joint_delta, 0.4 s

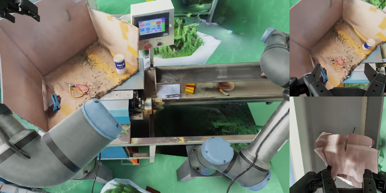R joints -126 -132 -66 -72 90 54, 539 -880 13, 0 0 -100, -100 1 0, 48. L joints -46 -66 -78 -105 69 40, 390 396 511, 48 -3 -87, -1 -100 2, 87. Camera -175 -26 860, 53 0 -85, -2 -100 -2

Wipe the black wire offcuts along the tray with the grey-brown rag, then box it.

R475455580465499475463 L500500500500500500501
